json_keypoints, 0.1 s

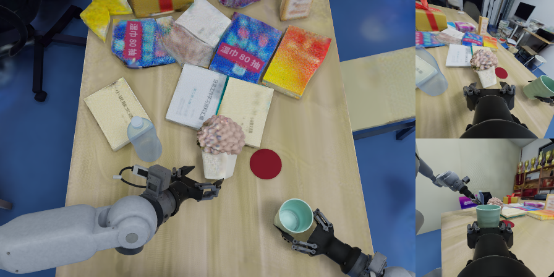R 289 -205 74, 61 78 -14, 79 -62 0, 72. L 395 -14 86, 51 -51 -69, -46 -84 28, 89. Camera 141 -11 986, 36 0 -93, -1 -100 0
{"right": {"points": [215.7, -298.6, 90.4, 252.5, -176.5, 74.3, 325.1, -233.2, 73.9]}, "left": {"points": [333.1, 47.0, 168.3, 369.5, -60.0, 100.6, 420.1, 31.6, 70.6]}}

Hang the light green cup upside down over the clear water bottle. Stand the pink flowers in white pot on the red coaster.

{"right": {"points": [215.9, -298.6, 90.3, 259.3, -181.7, 74.2, 318.4, -227.8, 73.9]}, "left": {"points": [361.6, 42.8, 195.3, 388.6, -63.3, 121.6, 430.0, 30.9, 83.1]}}
